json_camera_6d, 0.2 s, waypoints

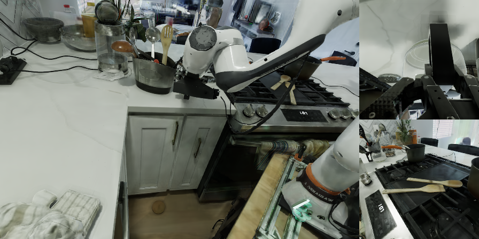R 44 -160 778, -5 15 99, -98 -19 -2, 28. Camera 449, 15 -76 -63
{"arm": {"position": [0.044, -0.160, 0.778], "rotation": [-0.184, 0.971, -0.152, -0.982, -0.189, -0.018], "gripper": 0.028}}

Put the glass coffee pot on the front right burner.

{"arm": {"position": [0.051, -0.163, 0.770], "rotation": [-0.178, 0.972, -0.155, -0.983, -0.183, -0.017], "gripper": 0.000}}
